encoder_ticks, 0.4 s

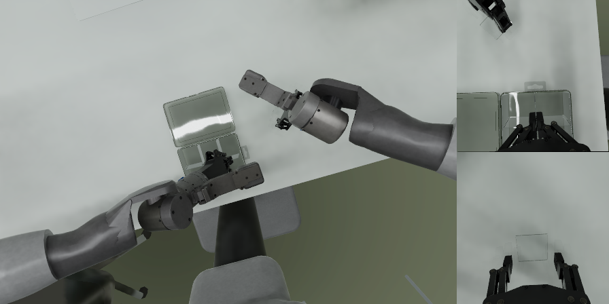R joints 62 52 -104 -103 91 57 -24, 302 -216 37, 0 1 -100, 71 -71 0, 58. L joints -69 29 115 -113 -65 40 8, 230 -43 78, 2 -46 -89, -100 -2 -1, 1. Camera 381 -93 762, -19 7 -98, -29 -96 -1
2759,2640,863,880,3086,2702,1770,58,1259,2377,3357,764,1304,2502,2139,1

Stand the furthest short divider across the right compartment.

2796,2623,802,893,3089,2668,1785,59,1271,2366,3371,787,1322,2485,2131,0
